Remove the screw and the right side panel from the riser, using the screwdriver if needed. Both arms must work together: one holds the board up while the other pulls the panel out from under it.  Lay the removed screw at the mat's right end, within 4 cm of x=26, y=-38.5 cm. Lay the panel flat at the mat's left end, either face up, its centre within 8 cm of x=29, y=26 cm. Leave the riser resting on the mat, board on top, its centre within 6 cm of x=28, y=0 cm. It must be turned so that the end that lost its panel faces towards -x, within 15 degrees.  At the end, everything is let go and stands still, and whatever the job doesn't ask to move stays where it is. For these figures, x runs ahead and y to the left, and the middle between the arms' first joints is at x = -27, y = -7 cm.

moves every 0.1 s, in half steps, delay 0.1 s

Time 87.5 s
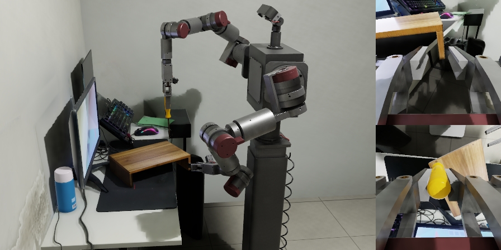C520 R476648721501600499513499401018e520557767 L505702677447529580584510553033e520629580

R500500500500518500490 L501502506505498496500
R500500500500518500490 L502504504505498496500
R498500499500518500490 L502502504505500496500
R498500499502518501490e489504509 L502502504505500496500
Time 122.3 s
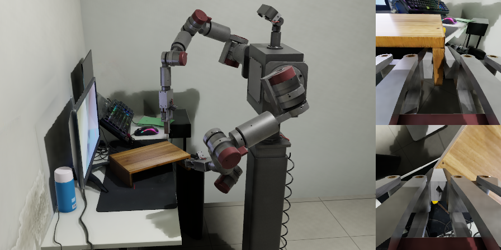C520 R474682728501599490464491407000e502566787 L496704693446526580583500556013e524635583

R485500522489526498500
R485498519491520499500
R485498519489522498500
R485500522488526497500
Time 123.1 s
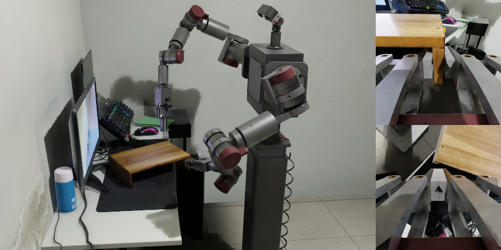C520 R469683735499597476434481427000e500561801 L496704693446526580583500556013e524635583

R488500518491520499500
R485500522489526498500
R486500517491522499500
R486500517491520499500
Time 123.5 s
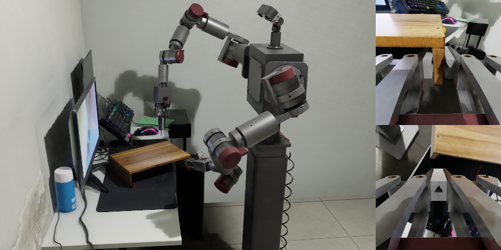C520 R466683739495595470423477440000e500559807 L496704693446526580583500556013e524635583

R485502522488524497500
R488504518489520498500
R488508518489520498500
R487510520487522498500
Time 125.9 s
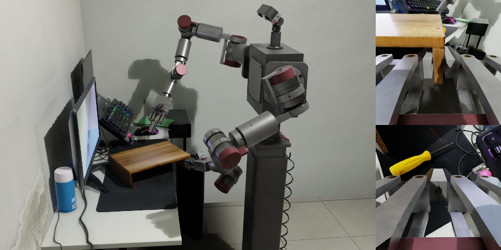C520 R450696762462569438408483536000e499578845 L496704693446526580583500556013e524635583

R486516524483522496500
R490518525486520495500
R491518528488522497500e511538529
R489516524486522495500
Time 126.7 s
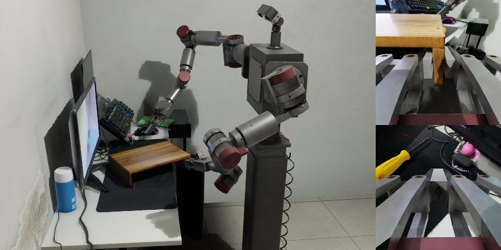C520 R445702770446558439424498565000e504595857 L496704693446526580583500556013e524635583

R498520513497506498500
R496522509496506499500
R499526504
R504532505
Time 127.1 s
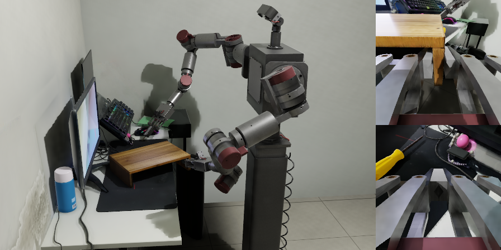C520 R445705771445557439426500567000e505599858 L496704693446526580583500556013e524635583

R502518501
R503506499
R500502500500500500514
R500500500500500500512
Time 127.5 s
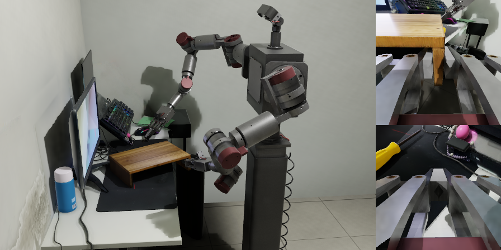C520 R445707772445557439426500567002e505602858 L496704693446526580583500556013e524635583

R500500500500500500510
hold
hold
hold
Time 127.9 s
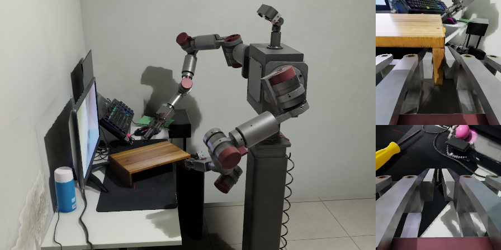C520 R444708772445557439426500567011e505602858 L496704693446526580583500556013e524635583

R503488502500500500519
R505478506500500500519
R504472508500500500512
R504470508
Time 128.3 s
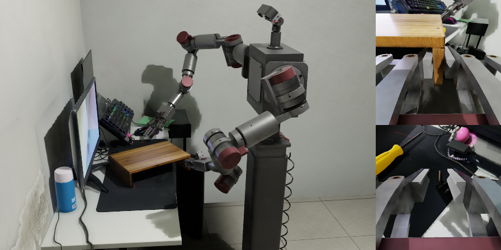C520 R446705773445557439426500567029e506599859 L496704693446526580583500556013e524635583

R503480507
R503480507
R505476506
R504470508
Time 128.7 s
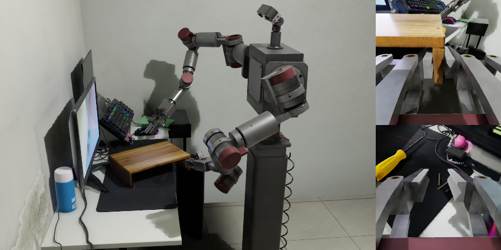C520 R447699774445557439426500567029e508595861 L496704693446526580583500556013e524635583

R504470508
R501480506
R499490502
hold
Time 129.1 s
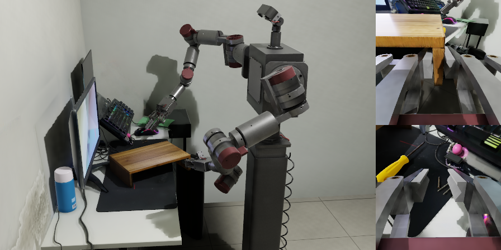C520 R448696775445557439426500567029e509592863 L496704693446526580583500556013e524635583

hold
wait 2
R507498490504490512500
R511494481507480522500
R517496478508478524500
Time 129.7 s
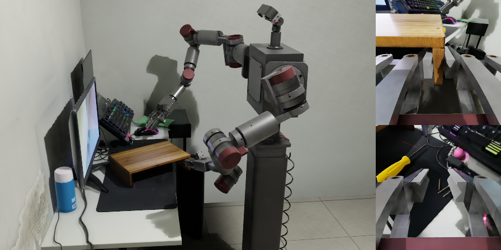C520 R449695772445553436420490560029e510594863 L496704693446526580583500556013e524635583

R517494478508478527500
R517496478506476526500
R517496478508476524500
R517496478509478526500
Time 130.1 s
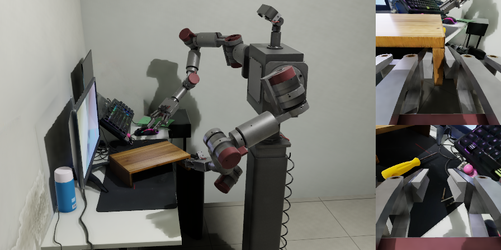C520 R452693768446547430416473546029e510597863 L496704693446526580583500556013e524635583

R516494477506478526500
R517494475506476526500
R519496476508476527500
R517494475508476527500
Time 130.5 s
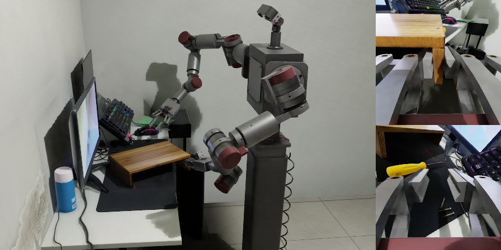C520 R454691763450540424417454530029e509600863 L496704693446526580583500556013e524635583

R517496475508476524500
R516494477506476526500
R517492475508476527500e498512496
R517496475508478527500
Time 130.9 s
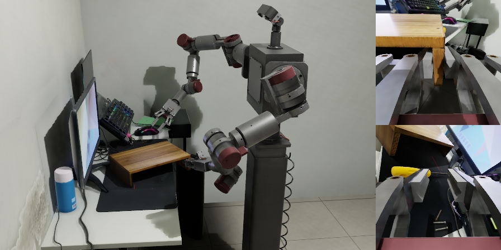C520 R458690758456536417424437513029e508602861 L496704693446526580583500556013e524635583

R516498477506478526500
R517500475504480527500
R516502472504480529500
R512504482503488517500
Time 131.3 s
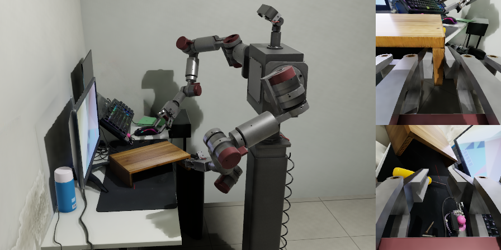C520 R461689753462531413438421499029e506606858 L496704693446526580583500556013e524635583

R511504481502490516500
R510504478500486524500
R510504482500488517500
R512506482502490516500
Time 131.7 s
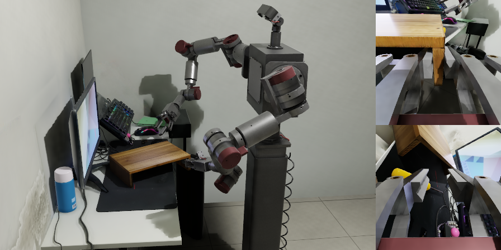C520 R463690750465527410449414494029e505609856 L496704693446526580583500556013e524635583

R512504479501488523500
R511504481501490520500
R510504482500490517500
R510504482502490516500
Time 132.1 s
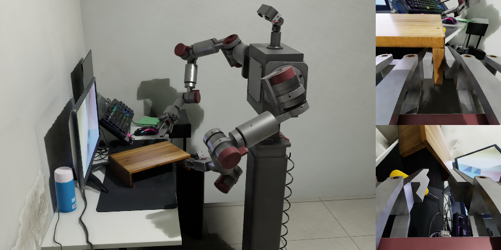C520 R464691746469523408463408490029e504613854 L496704693446526580583500556013e524635583

R510504482502490516500
R507502486501492513500
R508502488501492513500
R507502490499494512500
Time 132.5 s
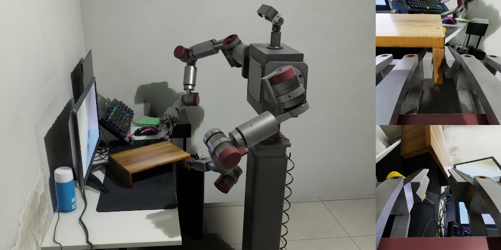C520 R466691743472521406475404486029e503615851 L496704693446526580583500556013e524635583

R505504489500494510500
R505504489500494510500
R504502491500494510500
R506502492500496507500
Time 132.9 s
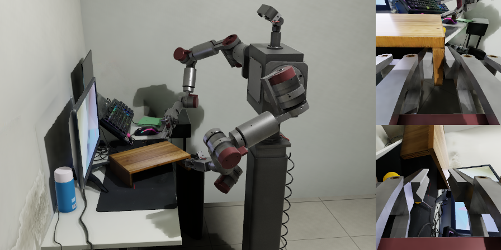C520 R467692741475519405482403485029e503617850 L496704693446526580583500556013e524635583

R504500493501496506500
R503500495499496504500
R502500494501496506500
R503502495501498506500
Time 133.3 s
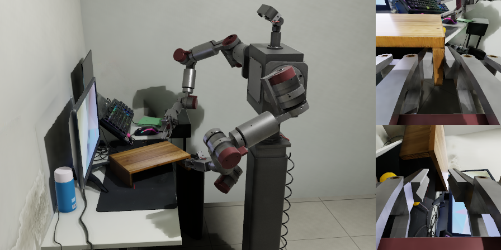C520 R467692740476518405486402485029e502618849 L496704693446526580583500556013e524635583

R503502495499498504500
R503502495499498504500e493502488
R503502495501496506500
R502500494
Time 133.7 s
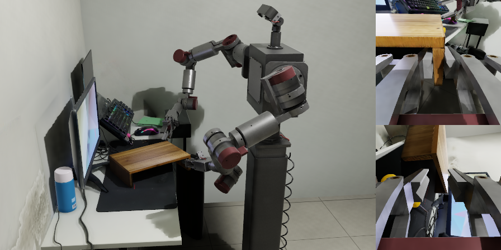C520 R469693739477519404490402483029e502618848 L496704693446526580583500556013e524635583

R502498494499498504500
R503500495499498504500
R503502495499496504500
R502502494501496506500
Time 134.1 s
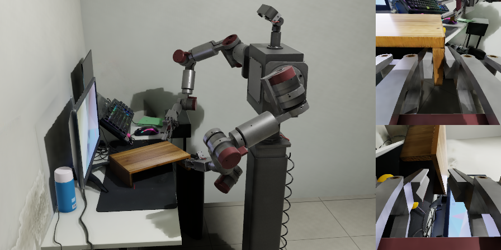C520 R468692738479517404494402484029e501619847 L496704693446526580583500556013e524635583

R502502494501498506500
R502500497499498504500
hold
hold
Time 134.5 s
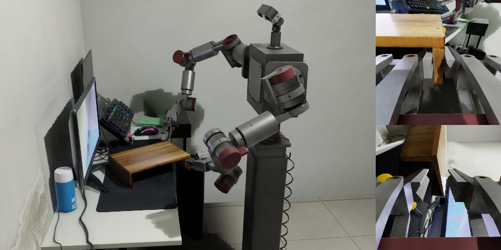C520 R469692737480517404497401483029e501619846 L496704693446526580583500556013e524635583

hold
hold
R499502487
R497506476
R496508471503500499500
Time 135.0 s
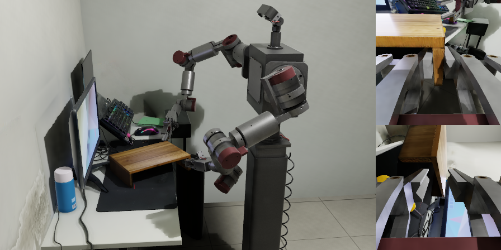C520 R469693735480517403497401484029e501620845 L496704693446526580583500556013e524635583

R496508473
R496506473
R496504471
R497506472
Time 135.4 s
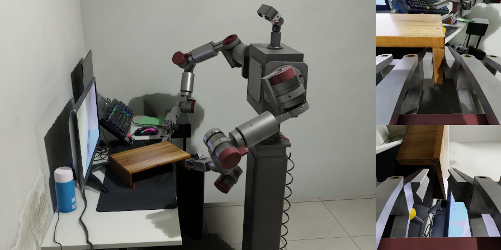C520 R468695729480518404496402482029e500622841 L496704693446526580583500556013e524635583

R497504476
R497502479497500501500
R497502479
R497502479497500501500
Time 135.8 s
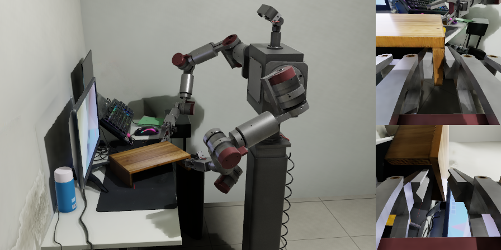C520 R467695725480517404497401483029e499624838 L496704693446526580583500556013e524635583

R498502482496500499500
R497502486
R499502487496500502500
R499500487494500501500
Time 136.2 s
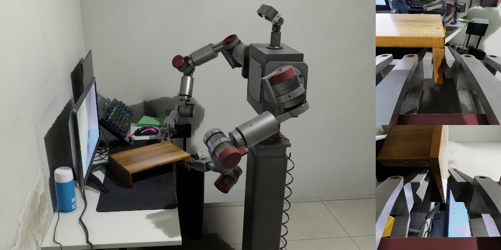C520 R466695722479514403497401486029e500627835 L496704693446526580583500556013e524635583

R502500487494498501500
R501500488494498501500
R500502490
R500502490497500501500
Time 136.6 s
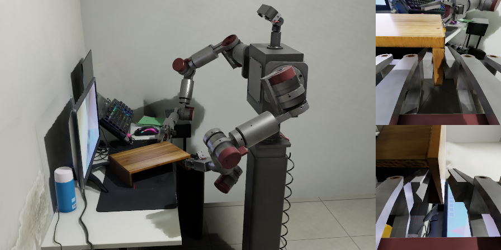C520 R466695720480511403498401489029e500630833 L496704693446526580583500556013e524635583

R498500492496500502500
R500500493
R502500494492500502490
R501500496486500503490
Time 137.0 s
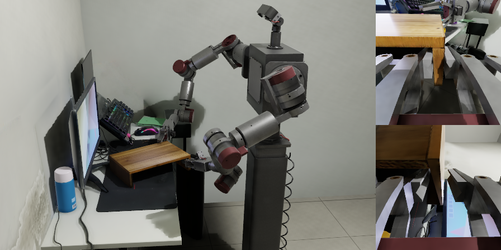C520 R465695719479506402499400494024e501633830 L496704693446526580583500556013e524635583

R505504496492500502473
R505504496497500501479
R501500498498500499489
R500500500501500498489
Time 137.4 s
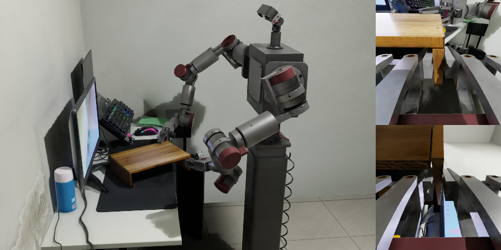C520 R465695718479503402500400497012e503636828 L496704693446526580583500556013e524635583

R500500500500500500489
R497492498498500496490
R496482495497500493490
R495486497
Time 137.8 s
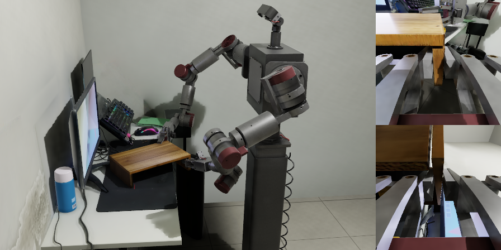C520 R466694717479502402497400498011e503636828 L496704693446526580583500556013e524635583

R497494501e492490497
Re493492496
hold
hold
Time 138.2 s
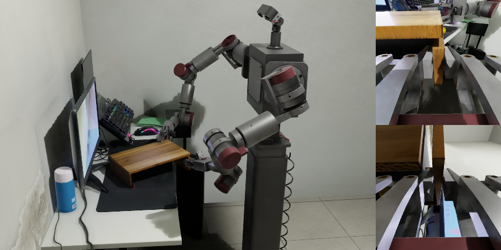C520 R465693718479502402497400498011e502635828 L496704693446526580583500556013e524635583

hold
L507498490
L515496481
L516498477
L516498477
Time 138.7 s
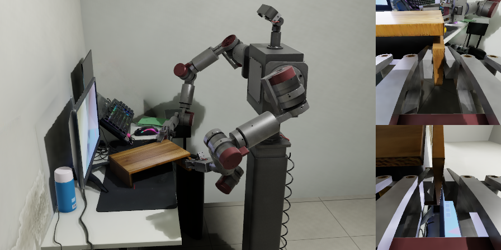C520 R465693718479502402497400498011e502635828 L498703690445526580582500557013e524635581

L510498485
L510498485
L515498481
L519500476
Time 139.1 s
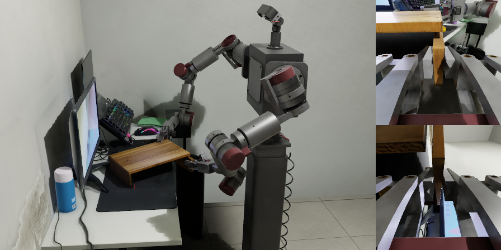C520 R465693718479502402497400498011e502635828 L500703686445526580582500557013e525635578

L519500476
L519500476
L519500476
L519500476
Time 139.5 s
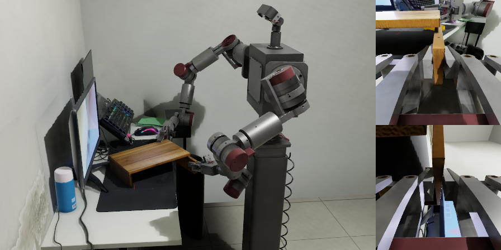C520 R465693718479502402497400498011e502635828 L504703682445526580582500557013e527635574

L512500486
L512500486
L515500481
L519500476
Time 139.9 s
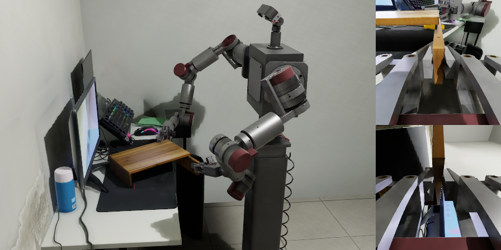C520 R465693718479502402497400498011e502635828 L507703678445526580582500557013e529636571

L519500476e518504474
L519500476e518504474
L519502476
L519500476
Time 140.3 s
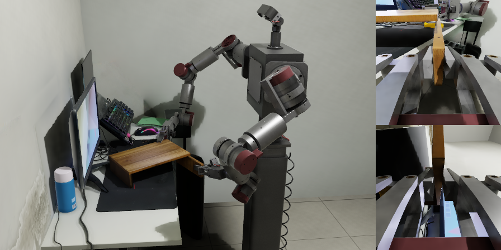C520 R465693718479502402497400498011e502635828 L511703673445526580582500557013e532636567

L515500481
L515500481
L517500478
L519500476
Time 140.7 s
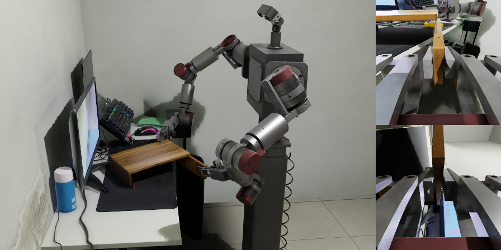C520 R465693718479502402497400498011e502635828 L514703669445526580582500557013e534636563

L519500476
L519500476
L519500476
L517500478
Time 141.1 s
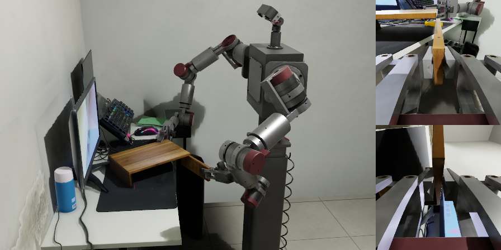C520 R465693718479502402497400498011e502635828 L519703664445526580582500557013e536636560

L514500483
L512500479
L512498475499498502490
L514498473
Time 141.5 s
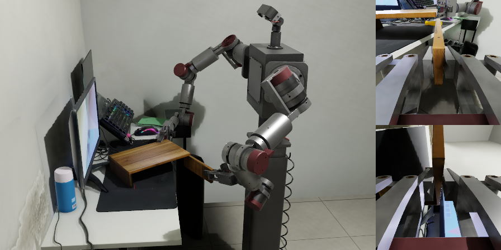C520 R465693718479502402497400498011e502635828 L521703660445526579582501557013e538636557

L514500473498498503490
L512500475
L514500473
L509498480499500502490
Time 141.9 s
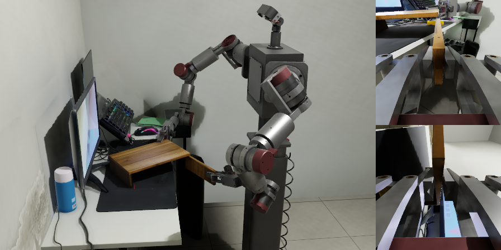C520 R465693718479502402497400498011e502635828 L524702655444526579582502558013e541636554

L500498478495498504490
L495498475494496505490
L495498472496494507490
L496496471496494507490
